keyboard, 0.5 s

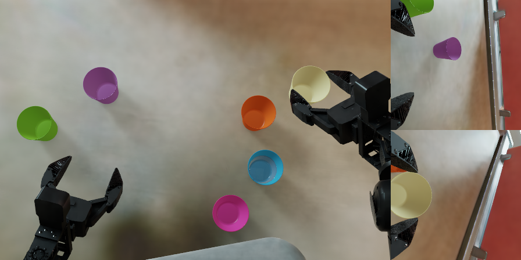R 233 857 269, -37 62 70, 88 0 47, 78. L -207 899 113, 20 56 81, 97 2 -25, 92. Camera 1046, 0 98 19, 100 0 0

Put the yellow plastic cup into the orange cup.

R> a49 r2 s19 q1 x13
